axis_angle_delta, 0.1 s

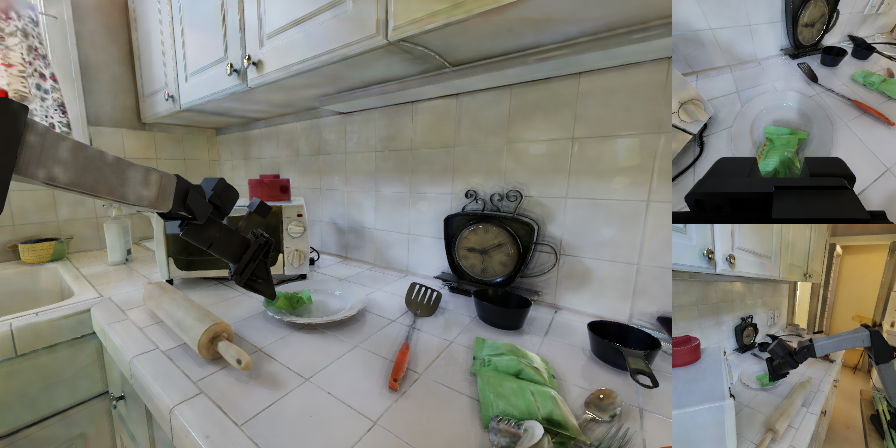R 521 -115 48, 48 -64 -60, -79 -61 1, 16. Camera 7 -393 280, 95 26 -17, 27 -96 -1

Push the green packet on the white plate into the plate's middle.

position: 0.2 -0.3 0.0; rotation: -0.09 -0.98 -0.18 0.2; gripper: 1.6
